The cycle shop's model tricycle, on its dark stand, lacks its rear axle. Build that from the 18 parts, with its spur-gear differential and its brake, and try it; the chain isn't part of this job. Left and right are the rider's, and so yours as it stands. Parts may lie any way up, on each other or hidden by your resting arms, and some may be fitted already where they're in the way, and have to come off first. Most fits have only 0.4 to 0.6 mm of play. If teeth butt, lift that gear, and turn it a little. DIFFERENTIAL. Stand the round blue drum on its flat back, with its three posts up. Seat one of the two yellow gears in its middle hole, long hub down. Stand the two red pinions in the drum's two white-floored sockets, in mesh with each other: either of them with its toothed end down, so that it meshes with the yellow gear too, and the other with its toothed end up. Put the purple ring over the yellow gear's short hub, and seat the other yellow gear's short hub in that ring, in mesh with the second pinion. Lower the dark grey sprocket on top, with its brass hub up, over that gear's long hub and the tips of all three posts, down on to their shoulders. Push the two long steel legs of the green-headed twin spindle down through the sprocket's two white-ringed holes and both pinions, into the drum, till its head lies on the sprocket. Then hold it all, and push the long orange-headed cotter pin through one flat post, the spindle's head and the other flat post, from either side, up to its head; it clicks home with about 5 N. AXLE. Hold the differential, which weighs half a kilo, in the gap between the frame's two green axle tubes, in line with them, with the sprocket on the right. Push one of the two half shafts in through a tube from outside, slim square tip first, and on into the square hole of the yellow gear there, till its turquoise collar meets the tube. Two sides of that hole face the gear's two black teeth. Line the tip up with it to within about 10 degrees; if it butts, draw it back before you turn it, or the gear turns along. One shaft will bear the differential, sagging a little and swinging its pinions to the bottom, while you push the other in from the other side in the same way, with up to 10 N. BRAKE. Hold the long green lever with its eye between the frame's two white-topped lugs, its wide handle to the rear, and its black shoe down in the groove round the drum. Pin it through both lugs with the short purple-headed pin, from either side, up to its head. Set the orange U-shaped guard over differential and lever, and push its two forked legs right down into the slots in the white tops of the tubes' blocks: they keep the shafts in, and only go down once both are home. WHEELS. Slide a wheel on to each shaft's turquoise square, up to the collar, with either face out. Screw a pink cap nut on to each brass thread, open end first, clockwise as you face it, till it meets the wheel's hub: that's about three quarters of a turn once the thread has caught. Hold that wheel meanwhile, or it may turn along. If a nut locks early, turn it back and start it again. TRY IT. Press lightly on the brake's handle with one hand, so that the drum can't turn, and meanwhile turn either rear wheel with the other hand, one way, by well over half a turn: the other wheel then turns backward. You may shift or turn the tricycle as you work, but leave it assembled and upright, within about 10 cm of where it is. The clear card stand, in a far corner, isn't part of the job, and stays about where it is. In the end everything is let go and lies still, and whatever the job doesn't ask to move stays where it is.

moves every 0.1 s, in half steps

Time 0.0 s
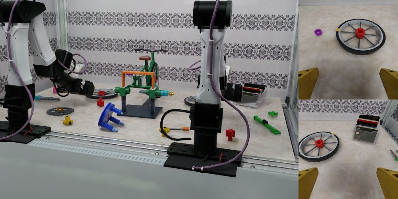C515 R571576557536540584593494463093 L430584603529553580594500466093

R485484499500490500500 L506490487493508505500
R467468497498480501500 L512480475488514508500
R426468477501456502500 L538450457487534513500
R393470461503436501500 L570418446491554511500
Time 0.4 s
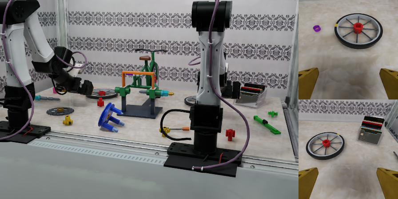C515 R566573555527540588596496472093 L431582599531558575592502461093

R361496440501420502500 L599400432492574513500
R342512434499408503500 L609400418489586517500
R334512430501404502500 L610412403486592520500
R330506430503400503500 L609418392484596522500
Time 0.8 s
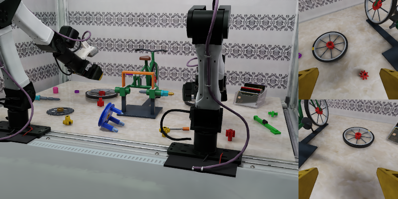C515 R546574545490540591599498511093 L447564591553561559570507429093

R327500429507398502500 L611428381483600525500
R328500426507398502500 L612430377483602525500
R329502422508398504460 L611444375483604525460
R332500418508400504460 L609462374479606526460
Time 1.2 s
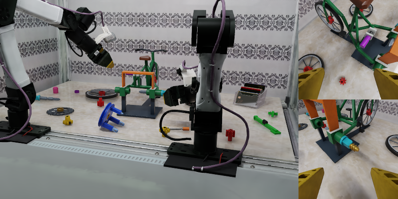C515 R521574536448537577583499556064 L466550578567569527528510405064

R335500415510402505460 L605468381483600523467
R339502414508404506475 L606464391485594518487
R349502423510410505485 L580486407487572513493
R359492435515416507500 L555510422487552511500
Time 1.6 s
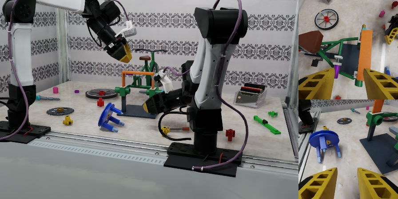C515 R497579522417537542547505588030 L484546566565576496486507401042

R391488461517440507500 L520520442486532509500
R419488486518460509500 L508510461489520504500
R453482504520478508500 L504494475493512498500
R472474512518488509500 L505484479494510496500
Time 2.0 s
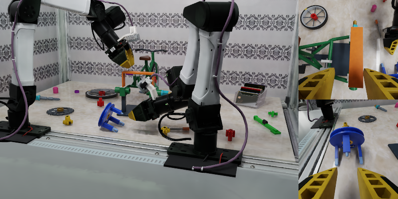C515 R486583516410537524528506596030 L485550563561579490479503402042

R484464516518494509500 L505484479494510496500
R486466513515494507500 L505484479494510496500
R486470509513494506500 L505486483495508498500
R486472509513494506500 L504490488495506498500
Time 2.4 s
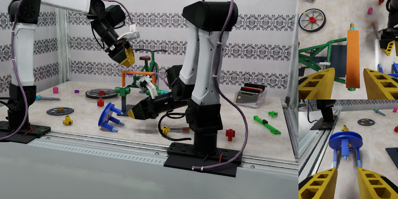C515 R485581518410535525528503596030 L486548561562577487476502403042

R489476506510494505500 L504498492
R492484503506496504500 L501504496
R496490499 L500506500
R497494499 L500504500
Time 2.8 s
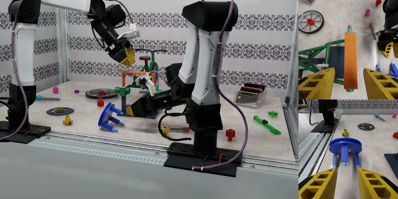C515 R484579519409532524526500597030 L486548560562577484475501403042

hold
hold
hold
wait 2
R487502505503502501500 L514514497502498499500
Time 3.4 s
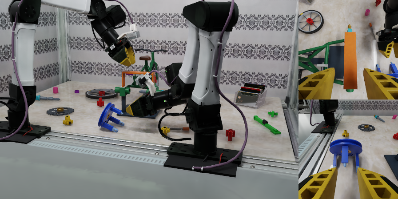C515 R484578518408532524525499597030 L486548560562577484475501403042

R477504506505506502500 L524524496501496497500
R475506509504508501500 L527528497
R481516513499512498500 L522536503499494498500
R486520515497512497500 L518534509500492500500
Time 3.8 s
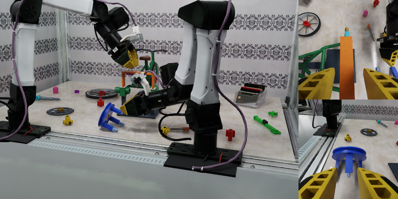C515 R479577518407529523523497597030 L489550557562576483473500404042

R486526515494510496500 L515530507500492500500
R489524517494510496500 L513528506500494500500
R489518517497510497500 L511526507500494500500
R489518517497510497500 L511528509501494502500
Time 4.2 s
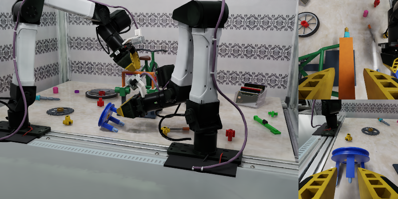C515 R476579518407530522523498597030 L491552557563576482472500404041

R490522514497508497500 L511528507501494502500
R493520515497508497500 L510526505501494502500
R498518513497510497500 L505522507503492501500
R502514512499510496500 L503520509503492501500
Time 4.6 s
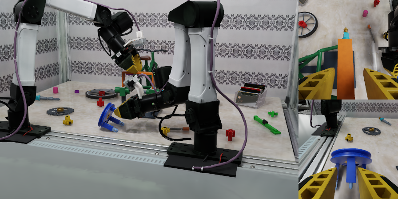C515 R474580518407530522522498597030 L492554556562576481472499404041

R504514511499510496500 L502518512503492501500
R506516511496508495500 L502514512503492501500
R506518511496508495500 L500514513503492501500
R505516507496506495500 L500514513503492501500
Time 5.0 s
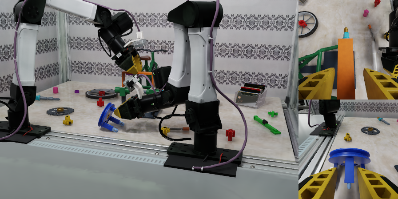C515 R474581519408531524524498597030 L492555556562576482473499404041

R504512505497506497500 L499512511503494501500
R503504503 L501506508
L502502506
hold
